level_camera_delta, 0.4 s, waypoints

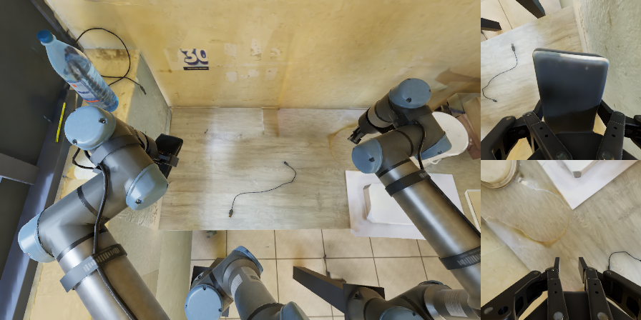R 447 731 363, 9 99 11, -62 14 -77, 31. L -225 637 229, 6 98 17, -95 1 30, 80. Camera 991, 3 94 34, 100 -3 0

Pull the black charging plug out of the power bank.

R541459507500500500501 L437457497500465500460
